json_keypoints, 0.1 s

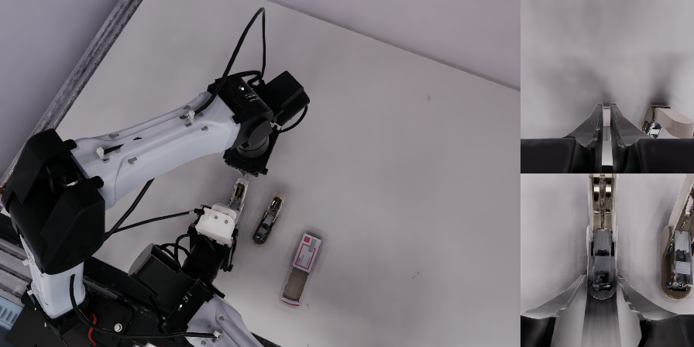R 243 121 20, 91 2 -42, 4 -100 2, 27. L 354 123 66, 17 2 -98, 2 -100 -1, 3. Camera 143 11 759, 29 12 -95, 40 -92 1
{"right": {"points": [134.7, 117.7, 70.3, 242.6, 143.9, 19.1, 244.3, 97.3, 20.1]}, "left": {"points": [332.7, 121.0, 183.7, 353.7, 111.7, 65.3, 353.3, 134.3, 65.7]}}

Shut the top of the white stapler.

{"right": {"points": [134.7, 117.7, 70.3, 243.1, 130.6, 19.4, 243.8, 110.6, 19.8]}, "left": {"points": [312.2, 120.7, 187.8, 328.7, 111.5, 68.8, 328.1, 133.9, 69.1]}}
